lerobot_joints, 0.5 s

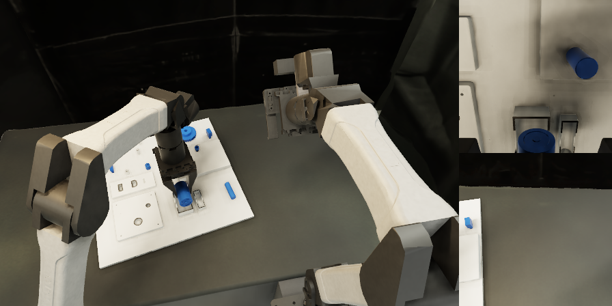R joints 0 73 70 -42 0 0, 331 -252 203, 71 0 -71, 0 -100 0, 74. L joints -34 125 108 -74 1 -44, 302 6 68, -2 0 -100, 17 -99 0, 29. Camera -123 -30 716, 63 -12 -77, -18 -98 0
{"right_j1.pos": -0.4, "right_j2.pos": 72.8, "right_j3.pos": 69.9, "right_j4.pos": -42.2, "right_j5.pos": 0.0, "right_j6.pos": -0.1, "right_grip.pos": 100, "left_j1.pos": -33.9, "left_j2.pos": 124.6, "left_j3.pos": 108.0, "left_j4.pos": -74.1, "left_j5.pos": 0.8, "left_j6.pos": -43.7, "left_grip.pos": 40}

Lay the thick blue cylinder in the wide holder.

{"right_j1.pos": -0.4, "right_j2.pos": 72.8, "right_j3.pos": 69.9, "right_j4.pos": -42.2, "right_j5.pos": 0.0, "right_j6.pos": -0.1, "right_grip.pos": 100, "left_j1.pos": -32.6, "left_j2.pos": 125.8, "left_j3.pos": 108.4, "left_j4.pos": -75.3, "left_j5.pos": 3.0, "left_j6.pos": -42.4, "left_grip.pos": 0}
